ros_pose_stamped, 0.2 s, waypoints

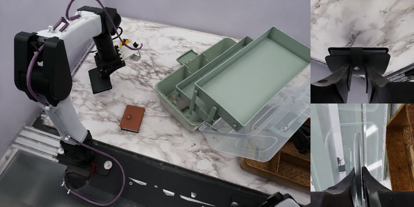R 263 -316 153, 87 46 -17, -12 -15 -98, 7. L 303 342 110, 6 -3 -100, -80 -60 -3, 19. Camera -119 0 714, 49 16 -85, 30 -95 -1
right_pose: {position: {x: 0.2632, y: -0.3159, z: 0.1534}, orientation: {x: -0.671, y: 0.370, z: -0.351, w: 0.538}}
right_gripper: {position: 0.0073}
left_pose: {position: {x: 0.3029, y: 0.3416, z: 0.1099}, orientation: {x: 0.894, y: -0.446, z: 0.032, w: 0.002}}
left_gripper: {position: 0.0195}

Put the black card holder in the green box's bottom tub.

right_pose: {position: {x: 0.2627, y: -0.3149, z: 0.1536}, orientation: {x: -0.672, y: 0.369, z: -0.352, w: 0.537}}
right_gripper: {position: 0.0000}
left_pose: {position: {x: 0.3271, y: 0.2774, z: 0.1744}, orientation: {x: 0.987, y: -0.118, z: 0.108, w: 0.012}}
left_gripper: {position: 0.0089}
